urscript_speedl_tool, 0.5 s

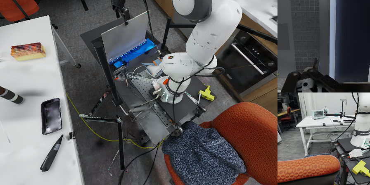R -103 538 784, 6 100 4, 63 -1 -78, 88. Camera 847, 0 89 45, 100 0 0

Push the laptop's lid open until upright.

speedl(in_tool([0.000, -0.009, 0.000, -0.01, -0.01, 0.00]), a=5)
rq_move(0)
